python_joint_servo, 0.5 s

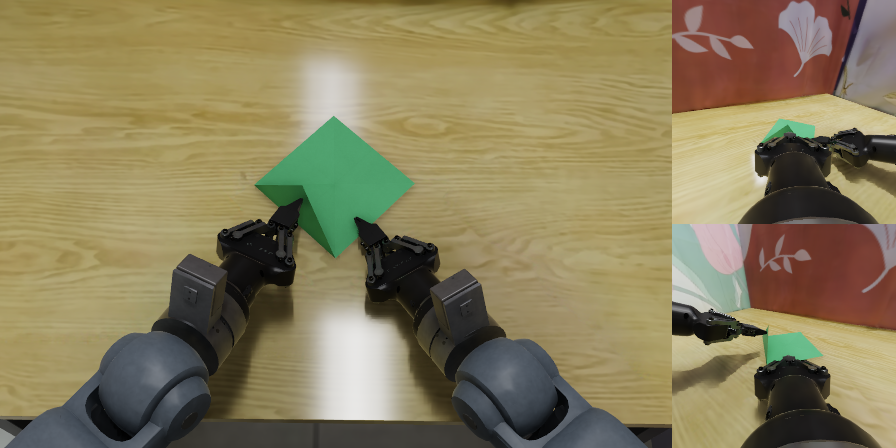R joints -50 60 -12 97 31 -15 9, 548 -21 8, 78 48 -40, 52 -85 1, 0. L joints 52 -56 8 -106 -38 21 -16, 549 49 55, 83 -40 -39, -43 -90 2, 0. Camera 113 1 927, 43 1 -90, 1 -100 0
right.servo_j([-0.879, 1.040, -0.208, 1.691, 0.539, -0.268, 0.157])
right.gripper.move(0.000)
left.servo_j([0.915, -0.982, 0.139, -1.855, -0.660, 0.375, -0.282])
left.gripper.move(0.000)

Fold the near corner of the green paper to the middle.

right.servo_j([-0.880, 1.040, -0.210, 1.690, 0.542, -0.277, 0.155])
left.servo_j([0.866, -1.031, 0.180, -1.720, -0.622, 0.323, -0.249])
